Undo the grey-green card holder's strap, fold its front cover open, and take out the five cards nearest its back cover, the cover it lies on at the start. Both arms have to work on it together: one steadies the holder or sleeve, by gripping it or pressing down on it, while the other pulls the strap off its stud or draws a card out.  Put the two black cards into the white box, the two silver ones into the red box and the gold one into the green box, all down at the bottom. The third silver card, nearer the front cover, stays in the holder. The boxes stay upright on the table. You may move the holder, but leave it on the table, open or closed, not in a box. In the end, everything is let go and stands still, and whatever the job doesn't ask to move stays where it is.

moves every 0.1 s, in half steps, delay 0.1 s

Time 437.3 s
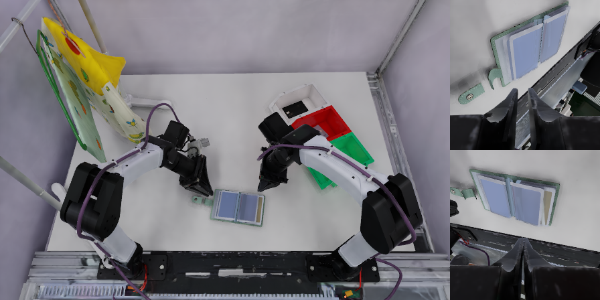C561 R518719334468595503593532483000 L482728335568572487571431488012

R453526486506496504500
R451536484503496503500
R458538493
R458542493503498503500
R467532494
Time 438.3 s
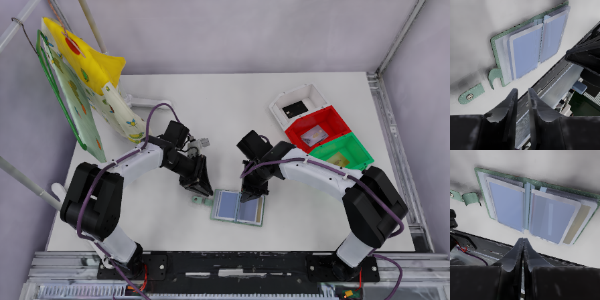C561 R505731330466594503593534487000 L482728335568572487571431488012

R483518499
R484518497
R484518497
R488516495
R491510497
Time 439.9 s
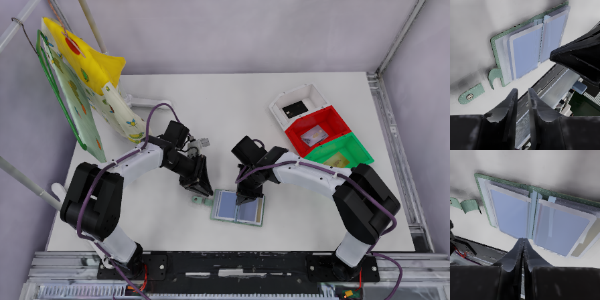C561 R502735330466594504593535488000 L482728335568572487571431488012

R494516500 L513514496501500504514
R492522501 L519522494500498506510
R490526501 L520528491501498508500
R490516501 L512526492500498506500
R492506502 L502522493499498504500
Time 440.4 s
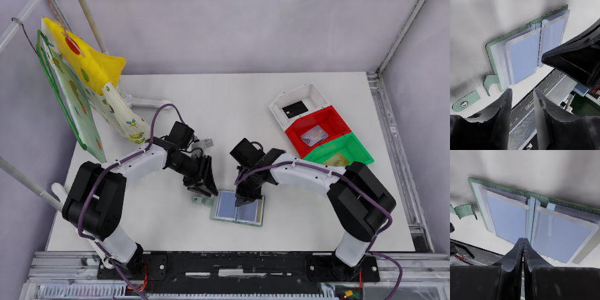C561 R501738329466594503593534488000 L485730335567573487572432487025

R494504502 L496516495
R496504501 L496514495
R498510501 L496514493
R498512501 L493514492
R496514501 L494512494
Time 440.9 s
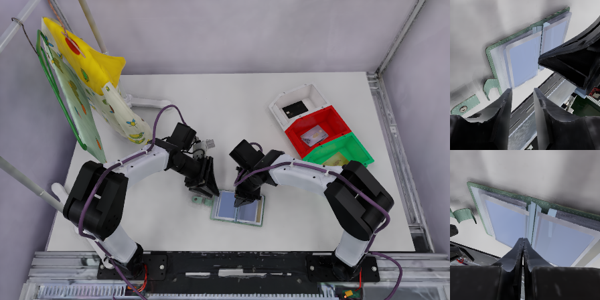C561 R501740330466594504593534488000 L485731335566574488573433487025

R494516502 L496506495
R494516502
R494518500
R496518499
R494516502
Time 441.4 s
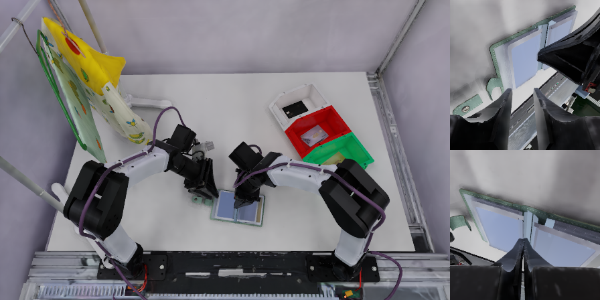C561 R501743330466594503593534488000 L485732335565575488574433488025

R496514501
R496514501
R496514501
R496514501
R496514501
R496514501
R496514501
R496514501
R496514501
R496514501
R496514501
R496514501
R496514501
R496514501
R496514501
R496514501
R496504501
R496494501
R496484501
R496474501
R494478502
R490482501
R490484501
R490482503
R490490503
R493496504
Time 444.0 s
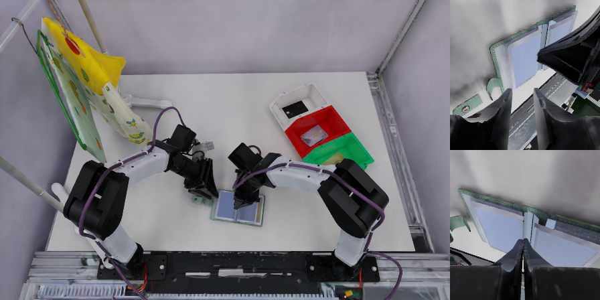C561 R500743329466594503593534488000 L485732334565575488574433488025

R493498504
R493504504
R493510504
R493514504
R493514504
R493514504
R493514504
R493514504
R493514504
R493512504
R493512504
R493514504
R493514504
R493514504
R493512504
R493514504
R493514504
R493514504
R493512504
R493498504
R495486504
R495472504
R497458503
R495462504
R493468504
R490476507
R487480506
R487480506
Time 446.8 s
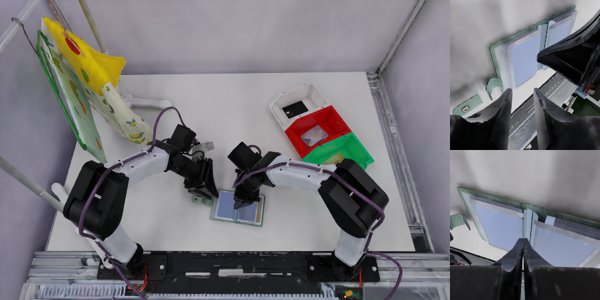C561 R501743329467595502594533487000 L485732334566575488574433488025

R488480508
R490480507
R490480507
R490480507
R490480509
R490480509
R492482507
R493486504
R498492501
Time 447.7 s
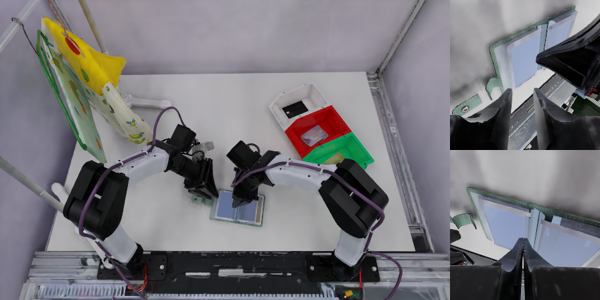C561 R499741330466594503593534488000 L485732334566575488574433488025

R501494497
R501494497
R501494497
R502496499
hold
hold
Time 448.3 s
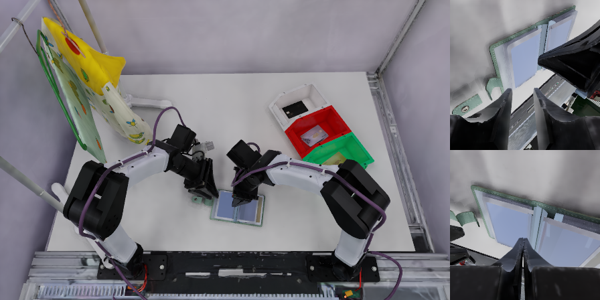C561 R499740330466594504593534488000 L485732334566575488574433488025

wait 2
R502508499
R502512499
R502516499
R502522499
R502526499
R503532497
R505538496
R505542496
R503538497
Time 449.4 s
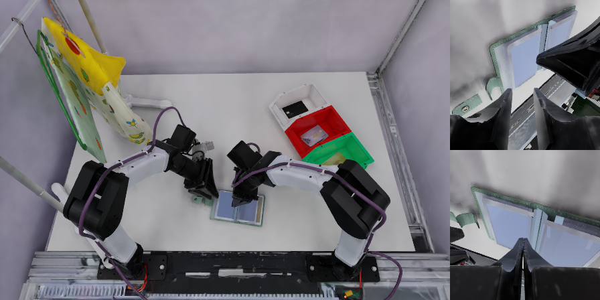C561 R499741330465593505593536488000 L484732334565575488574433488025

R503534497
R505534496
R505534496
R505534496
R505534496
R505532496
R505532496
R504532494
R504532494
R504532494
R504532494
R504532494
R504532494
R504532494
R504532494
R506518494
R507504496
R509490495
R509478495
R509478495
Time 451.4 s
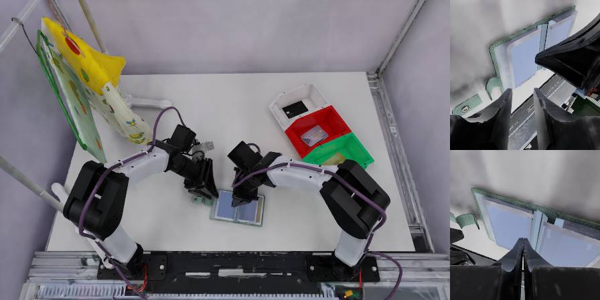C561 R499742331464593505592536488000 L484732334565575488574433488025

R509480495
R504484499
R501488502
R499490504
R499496504
